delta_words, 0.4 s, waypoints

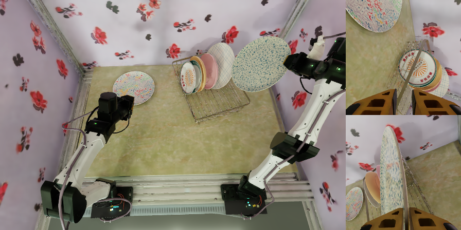R 432 584 538, -26 56 78, 87 49 -6, 4. L -195 753 470, 31 54 78, 21 -84 50, 15. Camera 982, -1 88 47, 100 2 0

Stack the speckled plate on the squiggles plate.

R left 159 down 19 away 19 tipnear 1 cw 8 tipleft 11 close 4 L right 68 up 98 near 78 tipaway 11 cw 15 tipright 5 open 1
